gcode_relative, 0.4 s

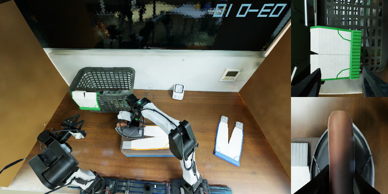R 310 97 148, -2 43 -90, 100 0 -2, 29. L 323 401 200, 92 -40 -3, -4 -1 -100, 58. Camera -63 -19 862, 65 2 -76, 1 -100 -2

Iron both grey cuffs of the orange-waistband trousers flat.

T1 G91 G1 X2.5 Y5.9 Z22.6 A-0.1 B0.0 C0.0 S0.0
T2 G91 G1 X0.0 Y0.0 Z0.0 A0.0 B0.0 C0.0 S58.0
